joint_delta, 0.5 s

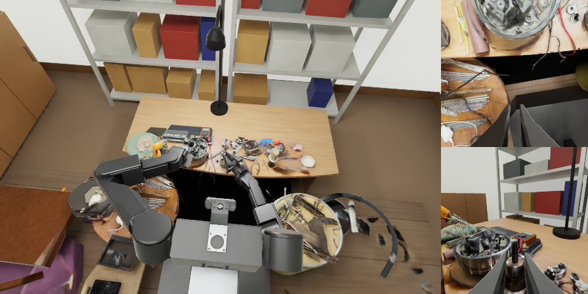R joints -23 5 24 -64 -12 24 -17, 547 8 117, 71 67 19, 69 -72 -3, 19. L joints 66 -45 -84 108 78 53 -67, 446 209 152, 23 -4 -97, -17 -99 0, 12. Camera -190 -6 1283, 56 3 -83, 9 -100 2

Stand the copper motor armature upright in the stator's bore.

R506508496503497502494481 L500500500500500500500499
